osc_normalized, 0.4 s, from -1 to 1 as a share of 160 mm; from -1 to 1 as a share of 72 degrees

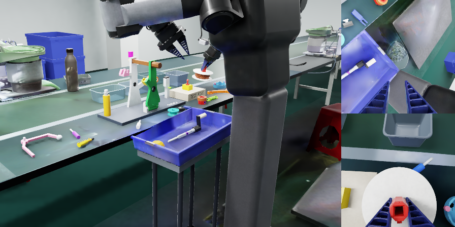R 482 -394 130, 61 10 -79, 12 -99 -3, 22. L 265 17 273, -25 -60 -76, -47 -61 64, 25. Camera -569 1004 473, 64 -69 -33, -73 -68 1

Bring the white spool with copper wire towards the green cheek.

[-0.182, 0.413, 0.289, 0.064, -0.153, 0.192, 1.00, -0.002, 0.000, 0.001, 0.000, 0.000, 0.000, 0.51]
